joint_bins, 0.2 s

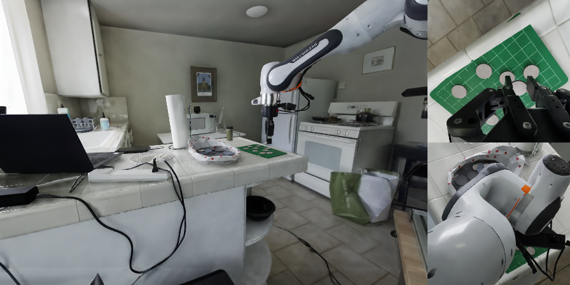R joints -36 15 28 -108 -9 121 -37, 598 -111 57, -2 0 -100, -53 85 2, 28. Camera 230 694 237, 65 -73 -21, -75 -67 -2

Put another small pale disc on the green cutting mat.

123 126 126 121 129 134 121 53
